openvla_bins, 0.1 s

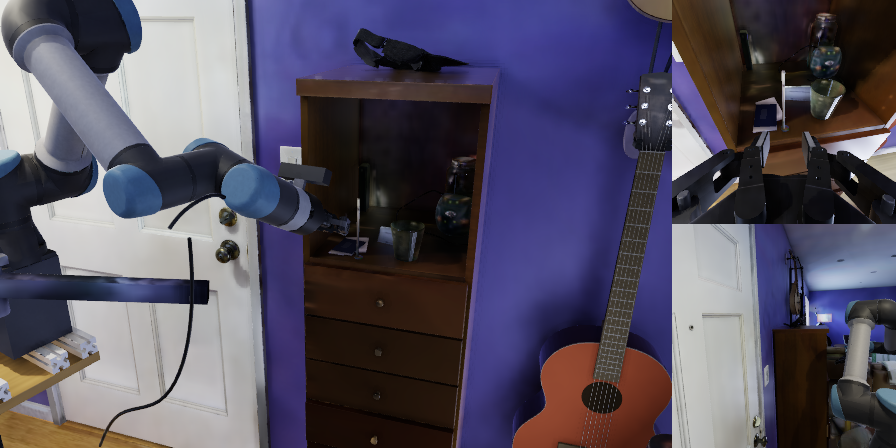R -7 5 1048, 43 20 88, 87 17 -47, 36. Camera 493, 0 -94 -35

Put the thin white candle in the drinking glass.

134 126 140 131 129 126 108
